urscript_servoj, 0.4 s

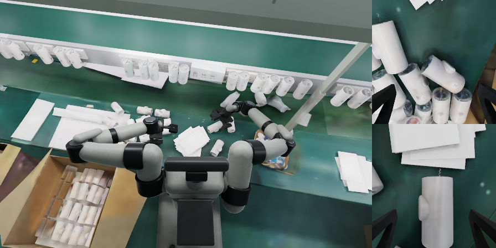R joints -39 51 -50 -88 -2 -14 -75, 417 -158 61, -24 44 -87, 88 48 0, 84. L joints -54 73 -74 -141 -6 58 -57, 304 178 134, 0 -1 -100, -100 0 0, 89. Camera -184 31 1177, 48 0 -88, 0 -100 0
servoj([-0.6846, 0.8845, -0.8762, -1.5318, -0.0384, -0.2514, -1.3043]) # right
rq_move(16) # right
servoj([-0.9488, 1.2728, -1.3003, -2.4659, -0.0964, 1.0123, -1.0009]) # left
rq_move(2) # left

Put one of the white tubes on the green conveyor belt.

servoj([-0.6351, 0.8294, -0.8732, -1.4752, -0.1091, -0.2680, -1.2529]) # right
rq_move(18) # right
